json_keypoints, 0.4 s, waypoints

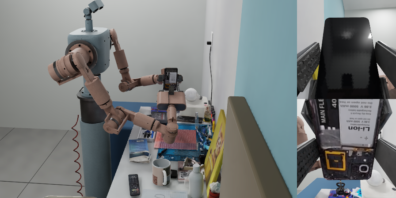R 453 -38 295, -7 92 38, 100 9 -1, 71. L 453 -35 339, 8 -92 39, -100 -8 0, 71. Camera 515 -1840 866, -10 93 -34, 99 10 0
{"right": {"points": [462.2, -148.7, 249.5, 407.7, -42.0, 295.5, 498.8, -34.1, 294.3]}, "left": {"points": [443.5, 74.7, 291.7, 407.5, -39.2, 338.7, 498.4, -31.5, 338.5]}}

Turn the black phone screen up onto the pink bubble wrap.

{"right": {"points": [462.4, -148.8, 249.4, 410.7, -41.6, 295.3, 496.4, -34.3, 294.0]}, "left": {"points": [443.6, 74.7, 291.6, 410.1, -38.9, 338.7, 495.7, -31.7, 338.5]}}
